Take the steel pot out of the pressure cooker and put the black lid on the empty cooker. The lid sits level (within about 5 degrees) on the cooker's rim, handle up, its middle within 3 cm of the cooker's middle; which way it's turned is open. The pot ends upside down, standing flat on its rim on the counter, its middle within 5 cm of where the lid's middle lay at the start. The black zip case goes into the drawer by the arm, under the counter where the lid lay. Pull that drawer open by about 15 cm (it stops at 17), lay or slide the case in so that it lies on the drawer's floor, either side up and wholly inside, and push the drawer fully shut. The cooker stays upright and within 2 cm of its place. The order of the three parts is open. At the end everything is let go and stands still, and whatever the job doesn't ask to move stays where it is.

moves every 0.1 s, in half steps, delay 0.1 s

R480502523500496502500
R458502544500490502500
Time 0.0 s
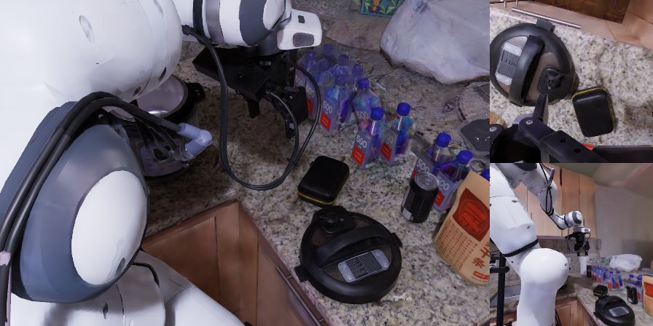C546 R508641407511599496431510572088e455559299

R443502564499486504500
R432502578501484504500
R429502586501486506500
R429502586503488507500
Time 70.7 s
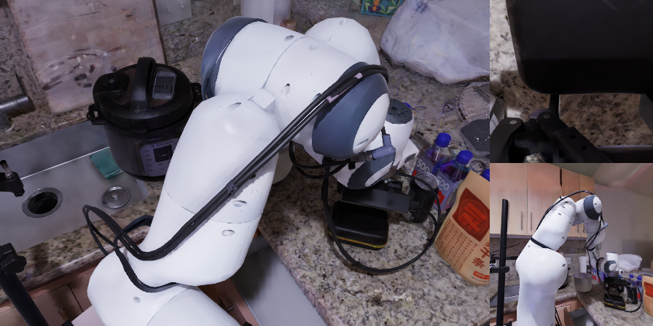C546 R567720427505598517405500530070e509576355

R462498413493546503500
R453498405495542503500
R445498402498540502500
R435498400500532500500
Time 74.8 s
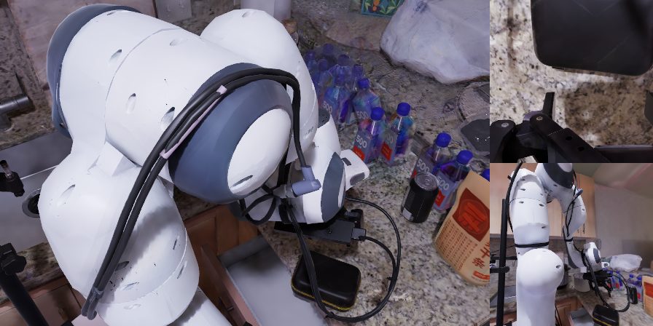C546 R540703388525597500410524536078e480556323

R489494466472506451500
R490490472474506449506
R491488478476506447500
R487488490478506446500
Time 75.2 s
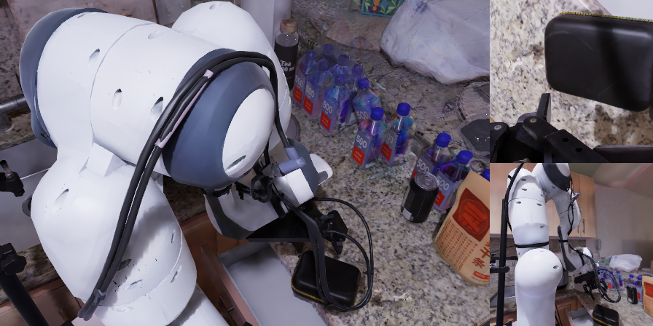C546 R535704381546588484418548531085e476556325

R484490499478504446500
R477494515480504448500
R475496528482506448500
R473500542484506449500
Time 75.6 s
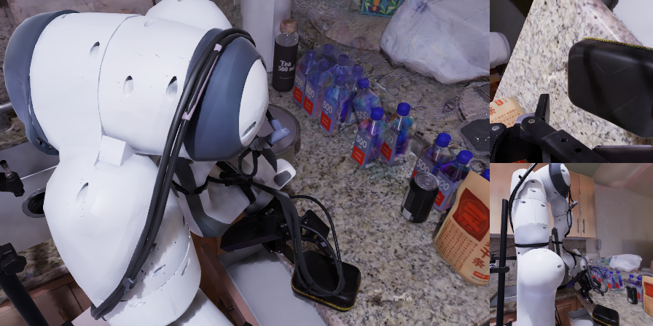C546 R531701376566570471435572524086e475557329

R470504550484506449500
R469514554486506451500
R467522553487508453500
R475544551490506460500
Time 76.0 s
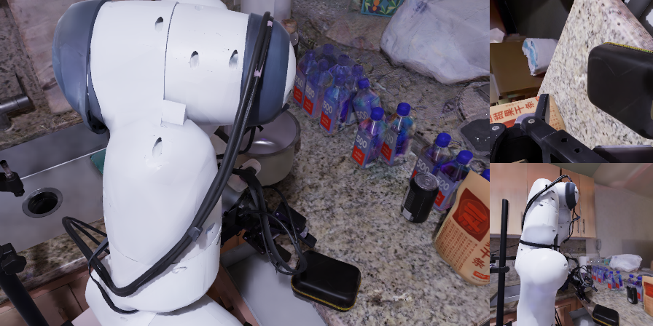C546 R526698378579548462455588517086e481562343

R483562544492504464500
R494582538493502468500
R503596531494502473500
R508604528496500475500
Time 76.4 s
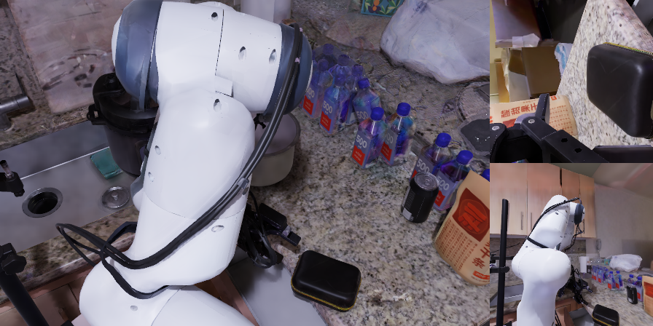C546 R521703380584533458469594511086e488574361

R510606526498498475500
R515594519500498476500
R520582513500496478500
R530558505503496480500
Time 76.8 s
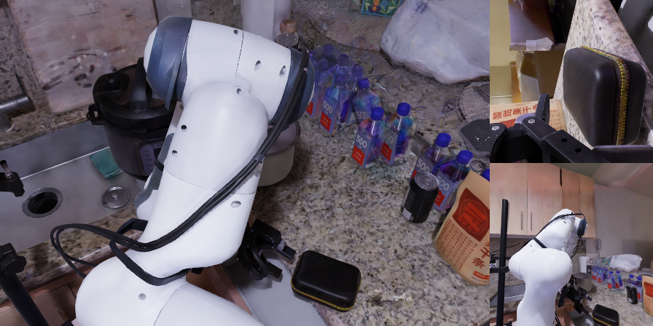C546 R521716379586525455475597507086e492587375

R535538500505496485500
R537522498506494487500
R532512505506494489500
R530510505508494491500
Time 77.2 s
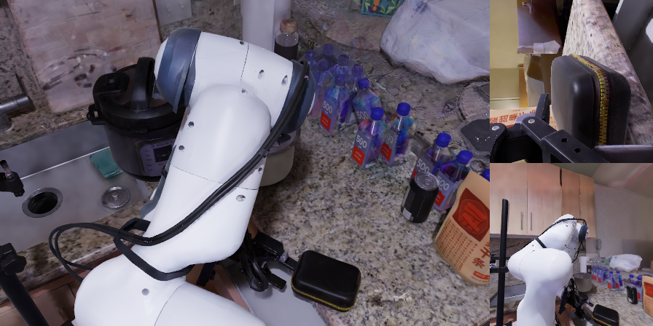C546 R523721377586521454479598506086e493594379

R528510503508492491500
R528512501508492491500
R531512497508492491500
R531512497509494493500
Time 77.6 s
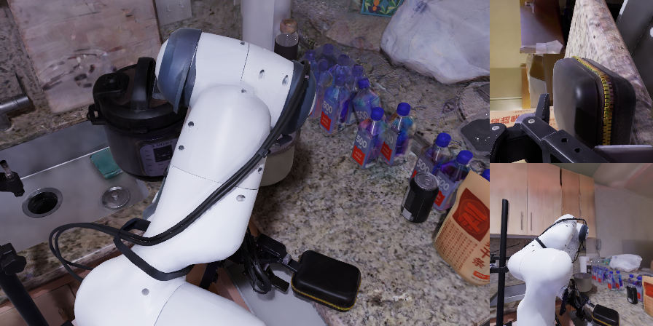C546 R525721375586520454480598505086e494594379

R529514499509494493500
R526514502509494495500
R523514508509494495500
R518514511509494495460
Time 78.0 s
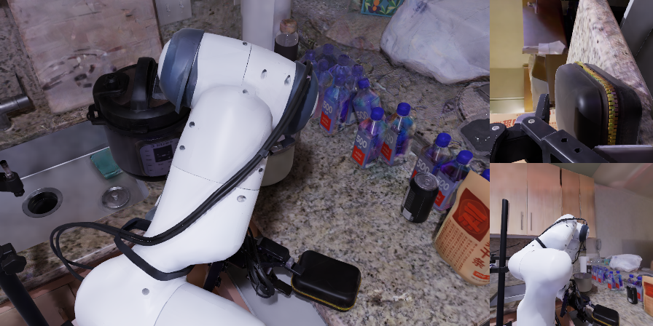C546 R526721373587519454481598505086e494594379

R518514513511494496460
R518514513511494496460
R518514513511494496460
R516510511507494495460
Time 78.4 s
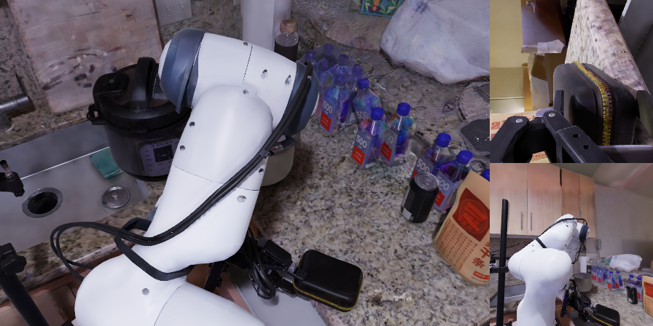C546 R527721374587520455481598506059e494594379

R511506506503496494460
R503504505503498496460
R497504504500498498460
R497502506
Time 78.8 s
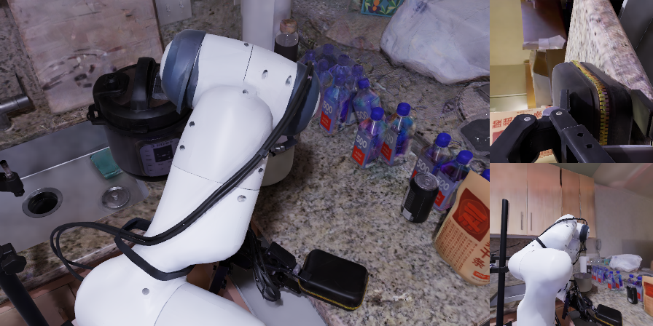C546 R529722374588520456482598509055e495595379

R497502506
R497502506
R497502504
R497502504
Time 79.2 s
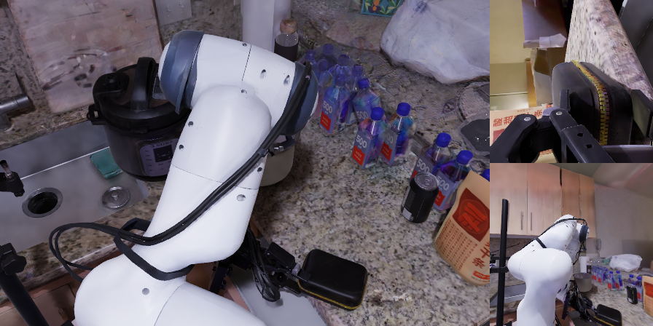C546 R529722374588519457483598508055e494595379

R499502504
hold
hold
hold
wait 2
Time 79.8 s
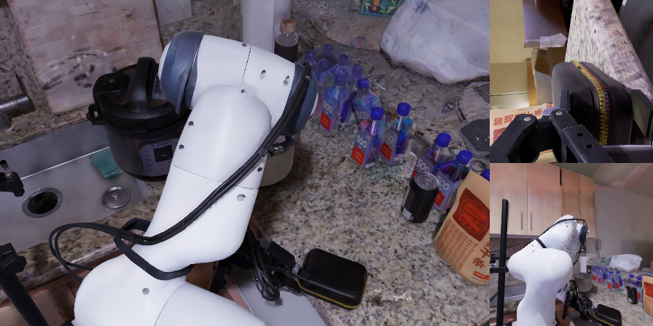C546 R529722375588519457483598508055e494595379

hold
R494482497
R493464495
R491446492
R488428488
R492430485
R497436479
R502446476
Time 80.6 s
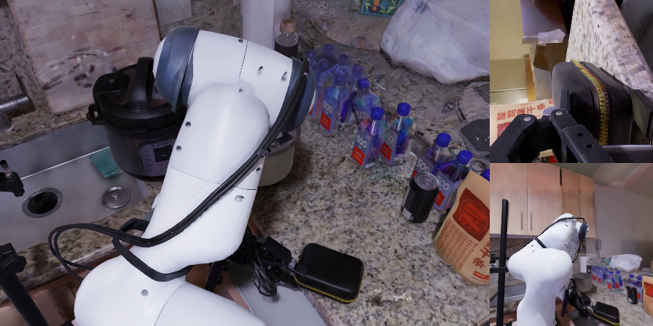C546 R527719377589520459482598510055e493592378

R504456474496506499490
R502462474496506499490
R503466480
R503474492
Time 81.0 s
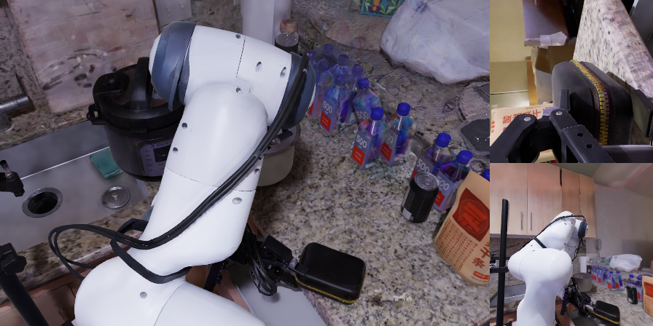C546 R527716374588519458483598508055e492589376

R502482498
R500492502
hold
R498506502
